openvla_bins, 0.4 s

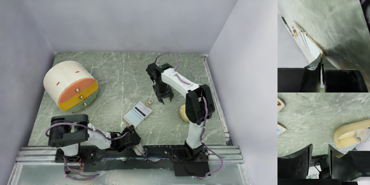R 161 46 976, 24 44 87, 93 -37 -6, 36. L -35 204 972, 47 -16 87, -47 79 40, 0. Camera 948, 4 -52 -85

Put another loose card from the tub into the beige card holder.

163 126 125 132 155 150 103 128 128 128 128 128 128 0
